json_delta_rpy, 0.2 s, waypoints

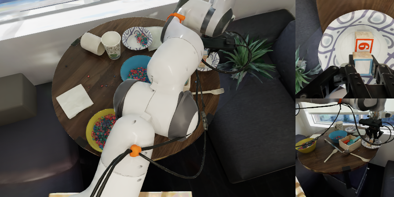R 686 -366 51, -2 -1 -100, 9 100 -1, 29. Camera 51 -113 861, 45 1 -89, 1 -100 0

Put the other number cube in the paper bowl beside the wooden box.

{"arm": {"position": {"x": 7.1, "y": 4.1, "z": -24.9}, "rotation": {"roll": 0.4, "pitch": -1.1, "yaw": 0.5}, "grip": 0.52}}
